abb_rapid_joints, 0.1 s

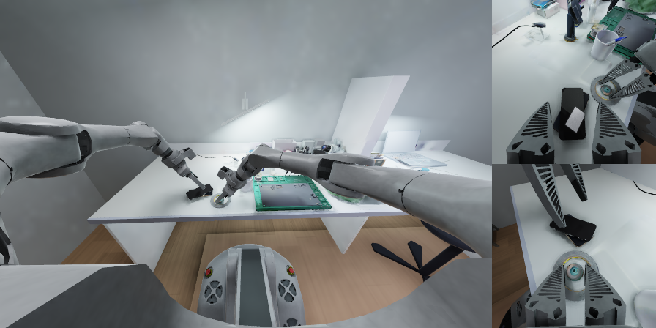R joints -18 -13 -80 -70 58 -50 11, 346 166 20, 26 51 -82, 89 -46 0, 50. L joints -3 49 104 -56 -51 29 -56, 411 289 84, 24 -40 -89, -81 -58 4, 115. Base. Camera -236 28 577, 87 -1 -50, -2 -100 0
T_ROB_R: MoveAbsJ [-18.0,-12.8,-80.1,-69.7,57.6,-50.3,11.2], vmax, fine, tool0;
T_ROB_R: g_MoveTo 50.3;
T_ROB_L: MoveAbsJ [-3.4,48.6,104.3,-56.3,-50.9,28.9,-55.8], vmax, fine, tool0;
T_ROB_L: g_MoveTo 114.7;
Set_base [0.0,0.0,0.0];

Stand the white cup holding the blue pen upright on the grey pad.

T_ROB_R: MoveAbsJ [-17.0,-13.4,-79.2,-71.5,58.6,-52.2,10.8], vmax, fine, tool0;
T_ROB_R: g_MoveTo 52.2;
T_ROB_L: MoveAbsJ [-2.9,49.7,103.6,-58.3,-52.0,28.4,-54.6], vmax, fine, tool0;
T_ROB_L: g_MoveTo 117.7;
